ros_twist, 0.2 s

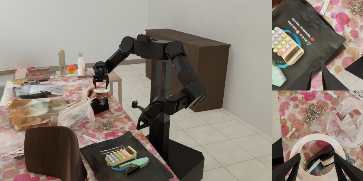R 452 -166 172, 41 46 -79, 75 -66 1, 64. L 642 342 137, 28 -50 -82, -88 -48 0, 17. Base. Camera 1552 1139 778, -70 -63 -34, -67 74 0

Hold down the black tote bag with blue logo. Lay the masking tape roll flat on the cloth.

right_twist: {linear: {x: 0.026, y: 0.150, z: 0.023}, angular: {x: 0.02, y: 0.00, z: 0.22}}
right_gripper: {position: 0.075}
left_twist: {linear: {x: 0.000, y: 0.000, z: 0.000}, angular: {x: 0.00, y: 0.00, z: 0.00}}
left_gripper: {position: 0.016}
cmd_vel: {linear: {x: 0.000, y: 0.000}, angular: {z: 0.00}}
